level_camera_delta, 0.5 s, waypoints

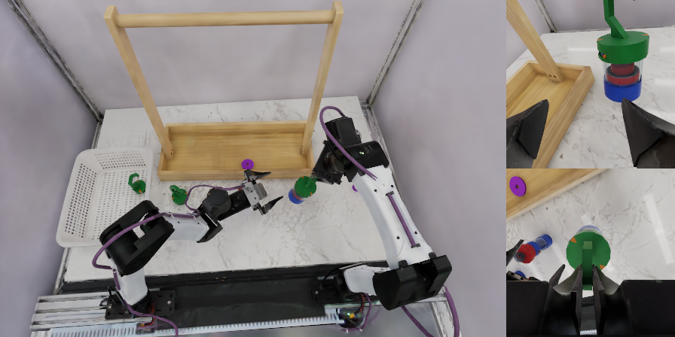R 171 732 400, -9 88 47, 89 28 -36, 10. L 51 806 404, 89 -5 45, 45 28 -85, 79. Camera 965, -1 87 50, 100 1 0

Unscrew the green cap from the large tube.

R537577469498490464490 L562524454480521497501
